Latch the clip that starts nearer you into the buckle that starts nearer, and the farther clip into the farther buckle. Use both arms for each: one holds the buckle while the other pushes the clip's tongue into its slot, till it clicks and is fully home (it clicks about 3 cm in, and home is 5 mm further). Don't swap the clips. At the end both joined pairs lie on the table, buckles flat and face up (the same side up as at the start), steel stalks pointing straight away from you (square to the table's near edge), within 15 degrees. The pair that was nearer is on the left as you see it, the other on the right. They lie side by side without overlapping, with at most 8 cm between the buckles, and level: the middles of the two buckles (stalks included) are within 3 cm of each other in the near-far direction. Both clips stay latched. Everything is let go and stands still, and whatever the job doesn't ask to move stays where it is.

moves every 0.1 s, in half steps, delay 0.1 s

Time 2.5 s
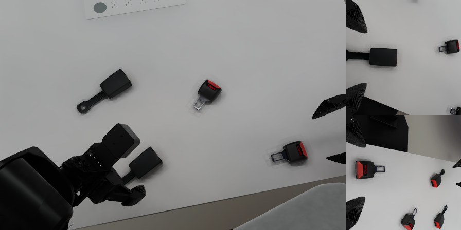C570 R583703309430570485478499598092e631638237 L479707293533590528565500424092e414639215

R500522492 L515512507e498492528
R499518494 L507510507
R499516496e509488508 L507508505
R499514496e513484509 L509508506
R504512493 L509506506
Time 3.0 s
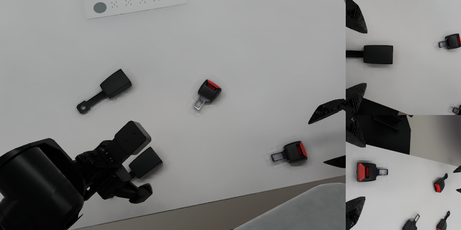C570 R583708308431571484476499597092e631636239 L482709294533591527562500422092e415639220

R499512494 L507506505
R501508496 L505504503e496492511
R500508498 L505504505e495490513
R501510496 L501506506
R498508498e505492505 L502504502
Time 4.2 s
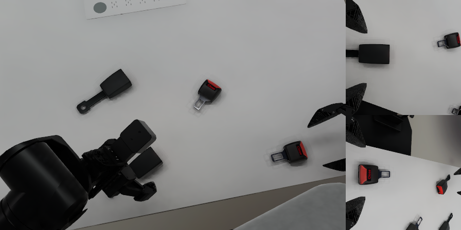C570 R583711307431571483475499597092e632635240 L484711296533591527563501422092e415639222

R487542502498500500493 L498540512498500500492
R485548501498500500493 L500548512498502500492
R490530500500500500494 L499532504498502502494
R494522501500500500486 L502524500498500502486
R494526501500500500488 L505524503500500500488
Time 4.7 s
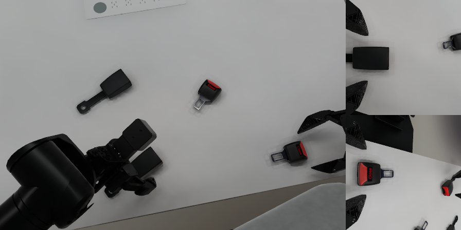C570 R581719307431571483475500597085e628639243 L484720299533591526562500422084e416639224

R490526498500500500480 L504524501500500500480
R494516499500500500485 L503518496498500500485
R498508500500500500460 L503508496498500500460
R500504500500500500460 L500504498500500500460
R500502500500500500460 L500502498500500500460
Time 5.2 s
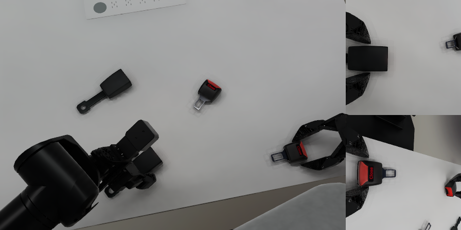C570 R580723307431571483475499597051e625640245 L484723299533591526562500422049e417640224

R500502500498500500460 L498502498500500500460
R500502500498500500460 L498502498500500500460
R500502500500500500460 L498502498500500500460
R500492498 L498492498
R500482498 L498482498
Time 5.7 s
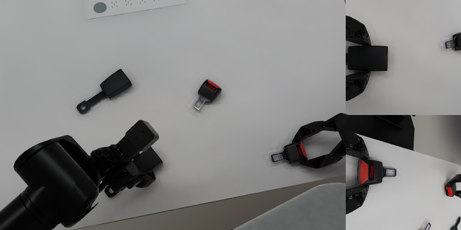C570 R579723307431571482475500597051e626640245 L484723299533591526562500422049e417640224

R500470500 L500468500
R502462502 L499460506
R502474502 L498472510
R502490502 L498486510
L499494504
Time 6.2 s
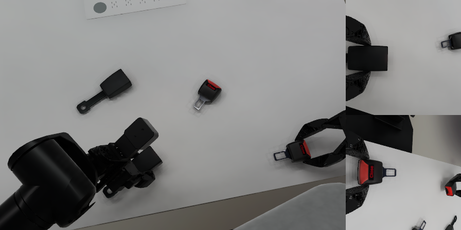C570 R580718307432571482475500597051e629638242 L484718298533591526562500422049e417639224

L499496504
L499496504e495492505
L499496504e495492505
L497498504
hold
hold
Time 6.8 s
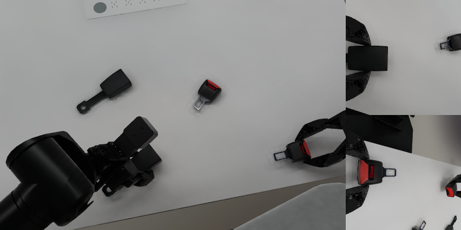C570 R580718307431571482475500597051e629638242 L484717299533591527562501422049e416638225

hold
hold
hold
hold
hold
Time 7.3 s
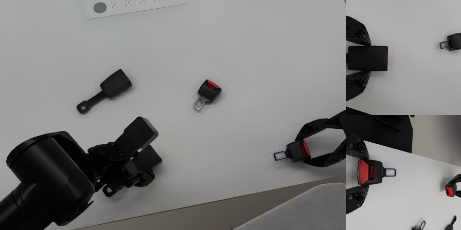C570 R580718307431571482475500597051e629638241 L484717299533591526562500422049e416638226

R490500498500506498490 L506500501500506500490
R481500494500512498490 L512502502500512500490
R468502485500520498490 L520502504500524500490
R461504482500530498490 L524504505500532502490
R452504474500530500490 L527504505500536502490
R447504471498530500490 L531506506500536502490
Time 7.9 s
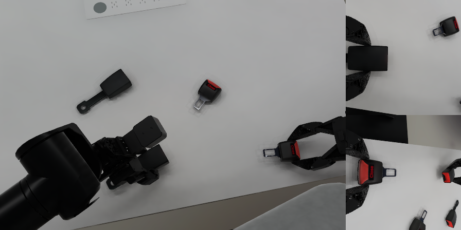C570 R572718306430571496494499600051e631638231 L489718300538591520546500411049e415634232

R446504473498532498490 L533506507500536502490
R444500475500532498490 L536504505500536500490
R444500475500528500490 L533504507500536500490
R444500475500524500490 L531506506500536502490
R445502477500516500490 L533506507502534502490
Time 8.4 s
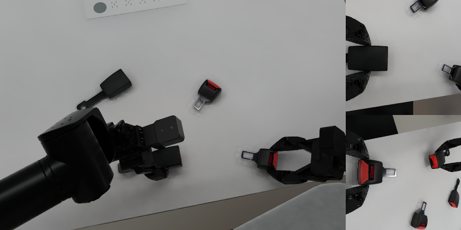C570 R559719301433573516523500597051e628640215 L498719301542590506515500401049e418629243

R440502474500510502490 L535506507502534500490
R449506478 L534506505500536500490
R455506479 L529508508500536502490
R468508485 L525508507500532502490
R471508490 L521508506500528500490
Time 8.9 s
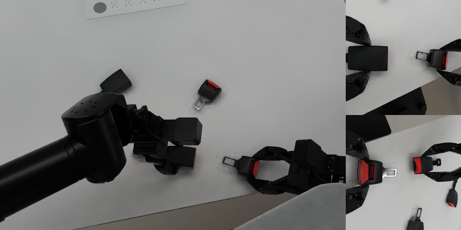C570 R548720296434572520530500596051e623643209 L507720303542591493483500402049e424627252

R483506495 L511506504500514500490e518506510
R487506495 L507506504500506502490e516508503
R489508496 L514506503500506500490
R491508496 L514502503
R495510497 L508502500
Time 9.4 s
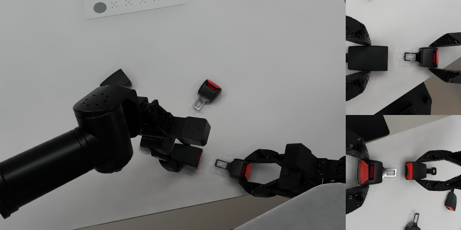C570 R544721295434572520529500596051e622644209 L510721304541591489471501404049e429627255

R495512497 L508504500
R495508497 L506504499
R494504499 L506506499
R491502502 L506508499
R491502502 L509506498
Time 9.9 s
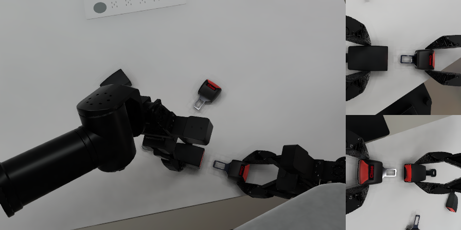C570 R543722295434572520529500596051e621645209 L511722304541591489471501404049e430628255

R491502502 L506508499
R491502502 L506510499
R492502500 L504506499
R496502499 L503504496
L501504496
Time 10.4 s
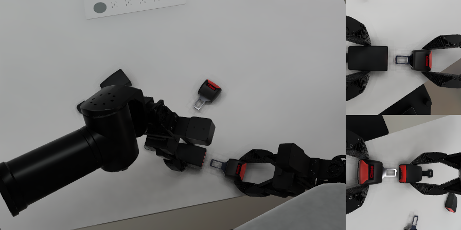C570 R541722296434572520529500596051e620646211 L512723305541591489471501404049e432628256

L500502498
L500502498
L501504496
L500502498
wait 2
R495502505500498500490
R490502510
R486500509
R483500505
R481500502
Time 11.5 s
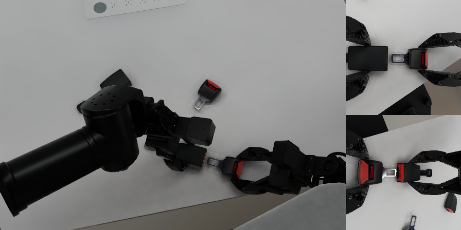C570 R539723297434572520529500596051e619647212 L512723305541591489471501404049e432628256

R483500505
R482498507
R482500507
R482500507
R483500505
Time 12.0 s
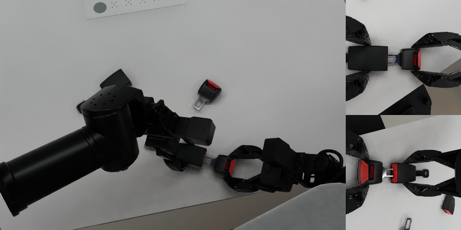C570 R534723298434572520529500596051e616649214 L512723305541591489471501404049e432628256

R483500505
R481500504
R479498504
R479498504
R478498506 L501502496
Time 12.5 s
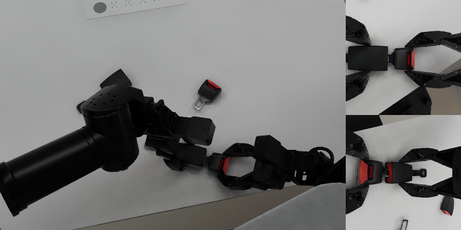C570 R531723300434573520529500596051e614650216 L512723305541591489471501404049e432628256

R478498506 L501502496
R487498504
R485496501 L503502495
R492496498 L503502495
R496496497 L504502493
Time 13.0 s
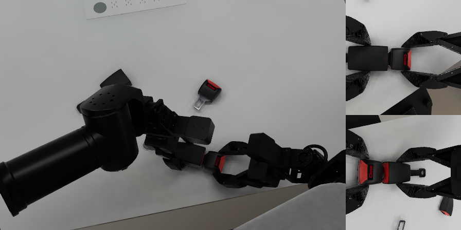C570 R529723301435573520529500596051e613651217 L512723305540591489472501404049e432628256

R501496496 L505502493
R505496495 L505502493
R509496494 L504502493
R509496496 L501502494
R509496498 L498502498
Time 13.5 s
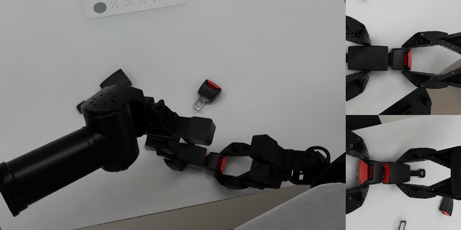C570 R530723300434573520529500596051e613651216 L512723305541591489471501404049e432629256

R511496498
R511498496
R513498496
R510498500
R508498502 L495502503
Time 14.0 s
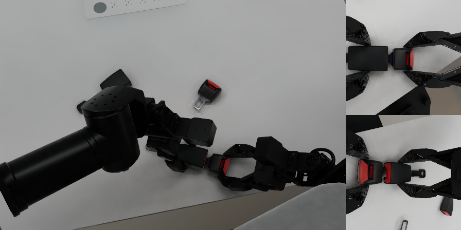C570 R531723299434572520528500596051e615650215 L513723304541590488471501404049e432629256

R505498503 L493502503
R505498503 L495502503
R505498503 L495502503
R506500501 L495502503
R506500501 L495502503
R506500501 L495502503
R504500503 L495502503
R504502503 L495502503
R504502501 L495502503
R495502505 L495502503
R484502509 L495502503
R476502505 L493502503
R475498505 L495502503
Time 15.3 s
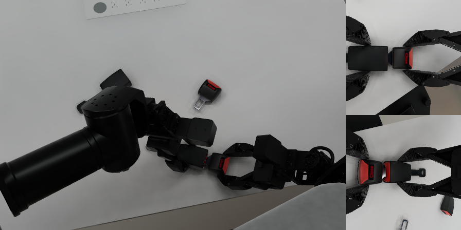C570 R531723300434573520529500596051e614650216 L513723304541590488471501404049e432629256

R483496503500498500526 L496502501
R485496501500498500526
R490492498502498502523
R493490493500498502511
R500482492
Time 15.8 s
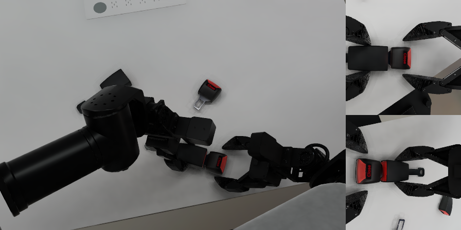C570 R529722301435573520528499596074e613651217 L513723305541591489471501404049e432628256

R501474494
R514464491500500502508 L498500498502500513490
R527456485500500502508 L498500498505500524490
R545456480500500500515 L503500496509502526490
R551458478500498500512 L503498496507502524490
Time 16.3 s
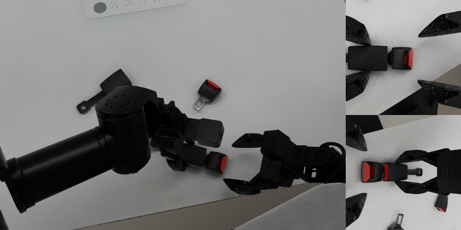C570 R534714299435573520529500596083e618648215 L512723305531595491472500404049e434628258

R536474483500498502508 L503498496505502517490
R531476496500494498500 L505482497497502493490
R537470499497488495500 L505466495491502474490
R524476525498476489500 L489468504496506481490
R506488542499468484500 L482474509502512492490
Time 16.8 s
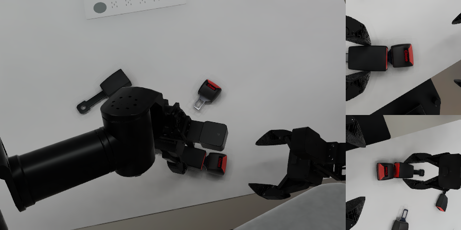C570 R545707297436575514521500598092e625642216 L511721303530595490470499405049e433626259

R484500558500466482500 L471480500501526496490
R473508562500464482500 L455484499500534498490
R469510565502464482500 L436490502502534500490
R468510567502464480500 L433492501502536498490
R469512565504464480500 L431492498502536498490e477488491
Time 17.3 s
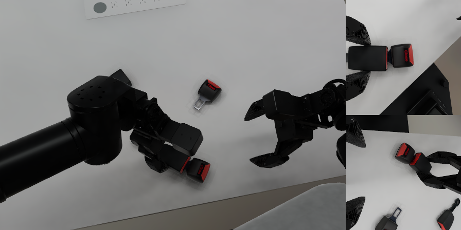C570 R543708312448586495491500600092e623642245 L500719301529594481446500416049e426621257

R467510565505462483500 L431492498502536500490e483492493
R471512564505464483500 L437490500500534498490
R471512566506464481500 L436490502500534498490
R471512564506464481500 L430492502502536500490
R471512564508464481500 L431492500502536500490
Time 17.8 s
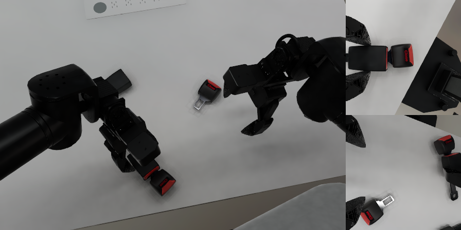C570 R536711328467593486459500591092e608639268 L481719299521594473421500438049e423619256

R476510556510466482500 L433492499500536498490
R480510549511466484500 L435492499500536498490
R484508540511464484500 L436494502502536498490
R487508532511464484500 L438494502502536498490
R487506526511468486500 L453498503500530500490e524504515
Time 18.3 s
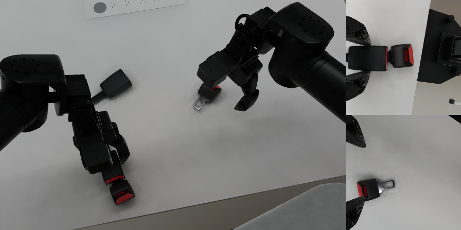C570 R532713341486598487432499574092e593632283 L462719296511594467405500468049e425616259

R489506522511472488500 L464500505500522500490e524506513
R491506516507480493500 L489502506501510496490
R493504513505488495500 L495502505
R496504509503494496500 L504510503
R490504508 L508516502
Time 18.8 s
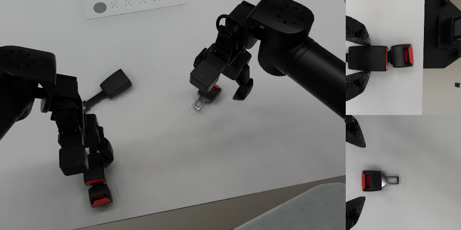C570 R530714347494600493421500561092e585628287 L453721296506594466402499480049e429617262

R493504507 L513512496
R495504507 L514502493
R495504507 L513500488
R493504507 L513500484
R493504503 L511500488500502498518
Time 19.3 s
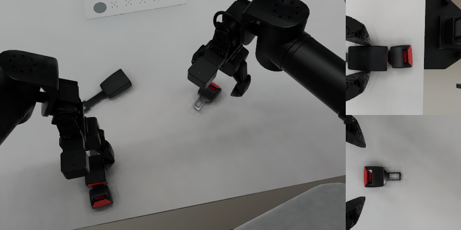C570 R529715349494600493420500561092e582627289 L454723295506594467402499480049e428618261

R496502499 L509502494500502498518
L507498495500502498516
L508490502500502498507
L507470504
L509452506
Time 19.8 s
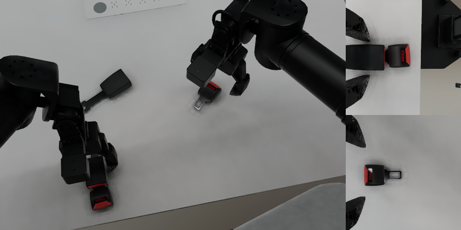C570 R529715350495600493420500560092e580626289 L454722292506594466402499481065e425618259

Re503492505 L506458511501494496507
Re503490507 L507468514501488496507
R504500503 L507472524500476498512
L511468535498466498509
L511472545498462498513
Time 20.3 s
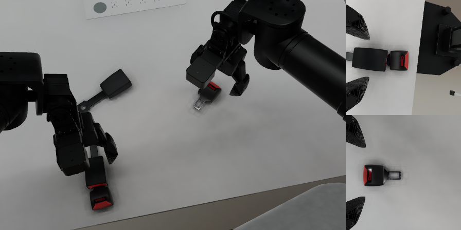C570 R529715349495600493420500560092e580625290 L455715295511593466406499467074e421615257

L512478553500462498509
L511486555499462496513
L513490556499462496509e517514505
L513494556498462498506
L520494555499462494500
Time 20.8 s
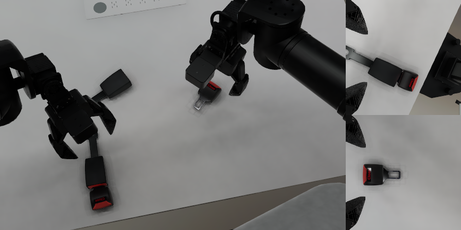C570 R528715349495600493420500560092e580625290 L456713307524593470424499436090e422616258

L517494556501462494500
L515494556501462496500
L515492556499462496500
L517492556499462494500
L517494556501462494500
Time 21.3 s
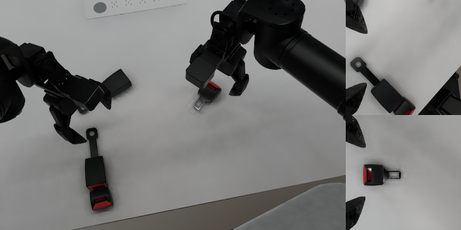C570 R528715349495600493420500560092e580625290 L457713321535592480452499413092e425618259

L517492556501462494500
L520492555501464494500
L519492557501462494500
L520492555501462494500
L518490555501464494500
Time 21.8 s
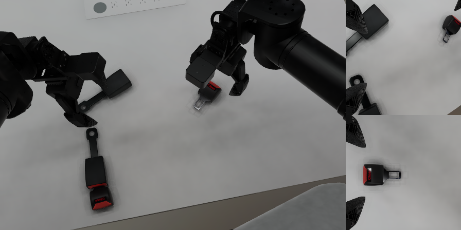C570 R528715349495600493420500560092e580625290 L459713334542591493486499401092e428619260

L519492549504464493500
L518494542504462493500e496516489
L514494531501462494500e489518482
L518492530504462493500
Re505492505 L517490526504464493500
